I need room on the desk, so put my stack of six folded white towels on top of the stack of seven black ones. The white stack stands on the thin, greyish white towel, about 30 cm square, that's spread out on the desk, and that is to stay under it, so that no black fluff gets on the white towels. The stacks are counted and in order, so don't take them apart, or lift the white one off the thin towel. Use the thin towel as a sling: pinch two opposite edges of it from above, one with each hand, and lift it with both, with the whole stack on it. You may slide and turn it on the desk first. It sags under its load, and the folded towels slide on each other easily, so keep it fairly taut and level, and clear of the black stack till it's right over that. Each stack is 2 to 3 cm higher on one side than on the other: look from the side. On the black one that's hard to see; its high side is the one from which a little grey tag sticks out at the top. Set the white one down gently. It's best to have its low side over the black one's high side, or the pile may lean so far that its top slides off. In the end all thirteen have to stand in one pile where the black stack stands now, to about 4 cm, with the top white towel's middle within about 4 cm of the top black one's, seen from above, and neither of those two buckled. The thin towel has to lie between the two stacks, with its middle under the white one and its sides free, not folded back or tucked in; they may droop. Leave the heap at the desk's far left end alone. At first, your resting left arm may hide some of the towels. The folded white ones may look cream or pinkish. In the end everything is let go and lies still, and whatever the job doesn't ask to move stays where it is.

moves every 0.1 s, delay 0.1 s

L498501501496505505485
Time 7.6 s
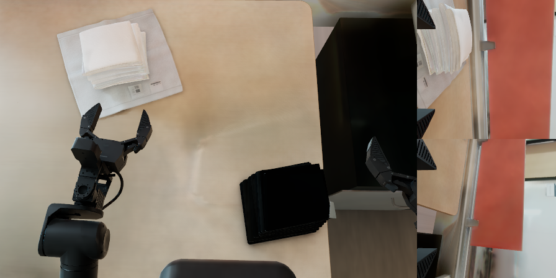C573 R593675311480526594598497521108e581694178 L447710340515524596599500484108e429705193

L497502501492509511485
L493496503493510513473e454492525
L495497503493511512480e454490528
L493499503492511513474
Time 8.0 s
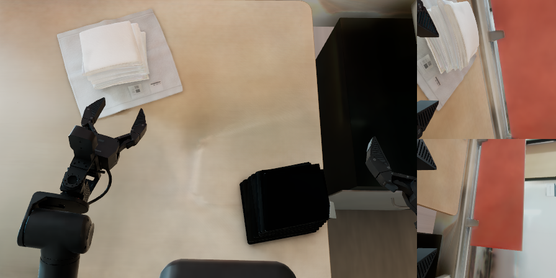C573 R593675311480526594598497521108e581694178 L446712339523538590595510471087e417703199

L495498503492511513482
L495497504493511513474
L497498503493511512481
L496500503492511513473
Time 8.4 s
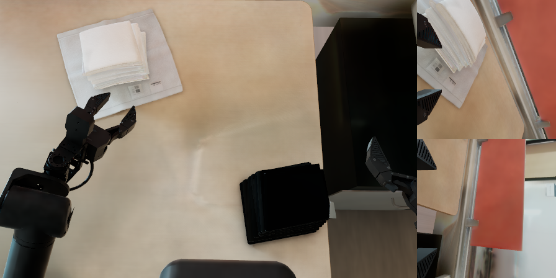C573 R593675311480526594598497521108e581694178 L444713340529554579586522454059e401696212

L495501503491511513481
L495501503492511513488
L495501503492511513495
L495502502491511513500
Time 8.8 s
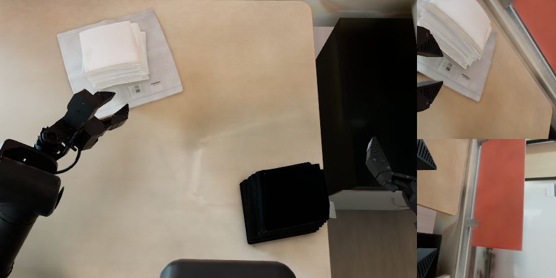C573 R593675311480526594598497521108e581694178 L442714340530569566572529437037e389685227

L494501503492510513500
L494502503492510512500
L494502503491511513500
L493501504491511513500
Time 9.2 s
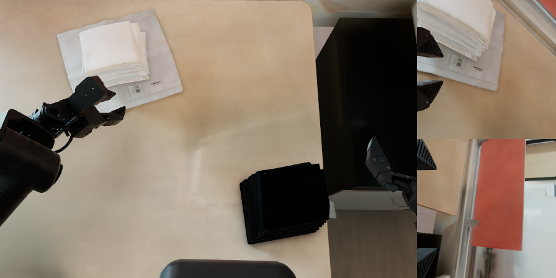C573 R593675311480526594598497521108e581694178 L440715340526582550555530422036e382671240

L493501504492510513500
L494502503492511513500
L495502502492511513500
L496500503496506508500
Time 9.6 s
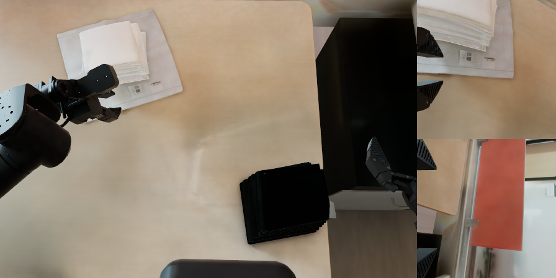C573 R593675311480526594598497521108e581694178 L438716340517592535537527411036e382661251

L501500502
hold
hold
hold
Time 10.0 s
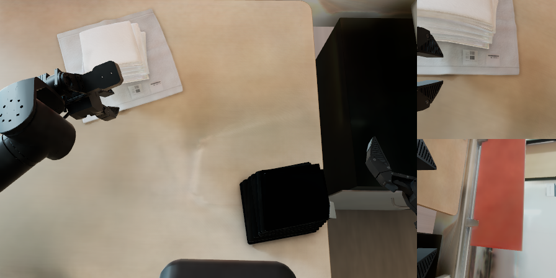C573 R593675311480526594598497521108e581694178 L437716341514594532533526409036e384659255

hold
L505512507496500499500
L509525512493500498500
L507525510494499498500
L504526508495499498500
L504527507495500499500
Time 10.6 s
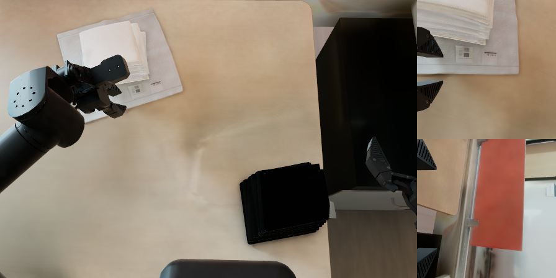C573 R593675311480526594598497521108e581694178 L440724345517595525533519408036e388662259

L503528504495499499500
L502517502
L500514501
L501514502
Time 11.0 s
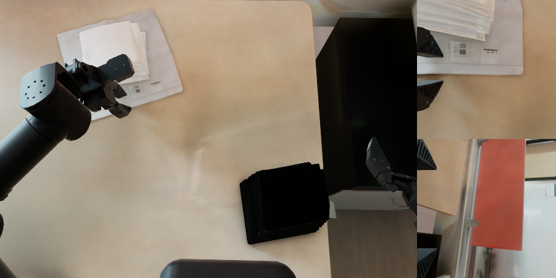C573 R593675311480526594598497521108e581694178 L441733347518596521534514407036e392665262

L501515501
L501509500
L500507500
L500507501
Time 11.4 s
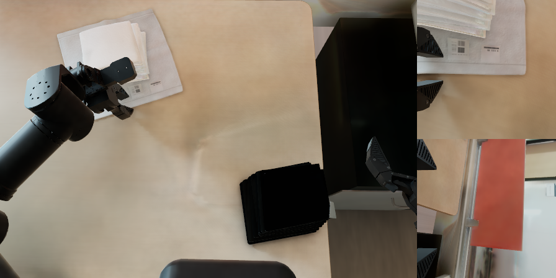C573 R593675311480526594598497521108e581694178 L442737347518596521534514407036e393667262

L500506500
L500505500
L500505500
L500503500500500500464
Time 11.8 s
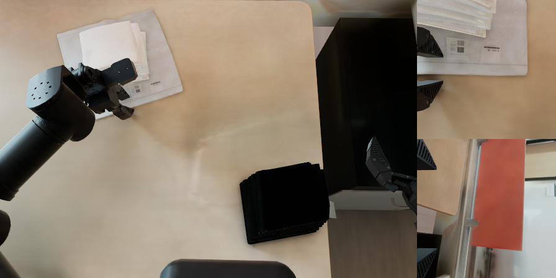C573 R593675311480526594598497521108e581694178 L442739348518596521534514407036e394668262

L500502500500500500464
L500501500500500500475
L500502499500500500492
L500502499500500500492
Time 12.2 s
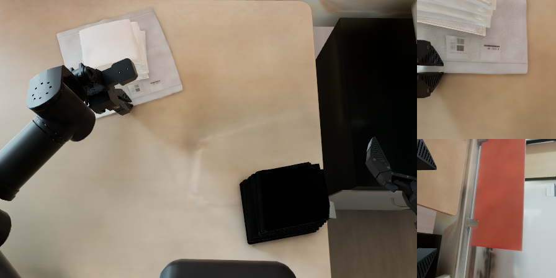C573 R593675311480526594598497521108e581694178 L442739348518596521534514407009e394668262

L500501499500500500492
L500497499
L500493499
L499494499
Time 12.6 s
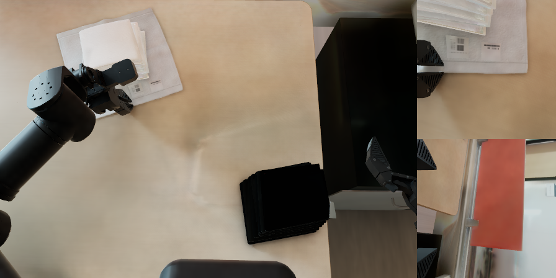C573 R593675311480526594598497521108e581694178 L442739348518596521534514407009e394668262

L499496501
L499497501
L499497501
L499498501
L499498501
L499498501
hold
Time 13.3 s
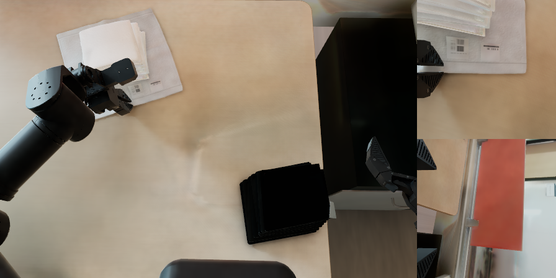C573 R593675311480526594598497521108e581694178 L442738348518596521534514407009e393667262

hold
hold
hold
hold
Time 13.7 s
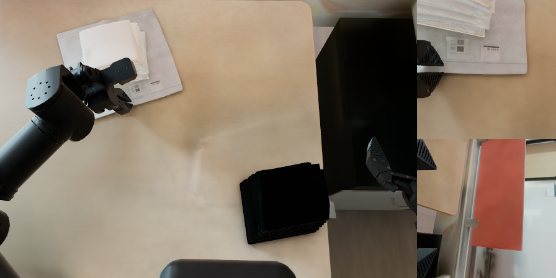C573 R593675311480526594598497521108e581694178 L442738348518596521534514407009e393667262

L500500498
L501500496
L502501493
L503502490499500499492
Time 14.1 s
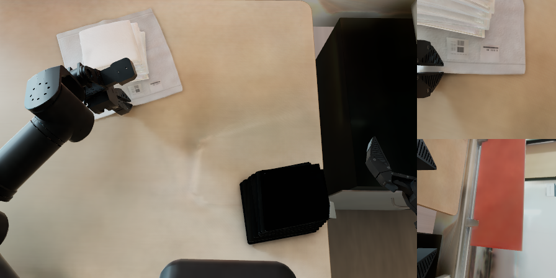C573 R593675311480526594598497521108e581694178 L442737347518596522534515407009e393667261

L504502486
L504502485499501498492
L506503481499502497492
L505502480
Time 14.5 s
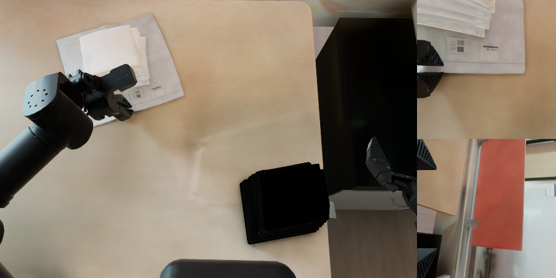C573 R593675311480526594598497521108e581694178 L443737342520596521534513407009e390667258

L506502476499501498492
L507502475499502497492
L506502474499502497492
L505501474499502497492
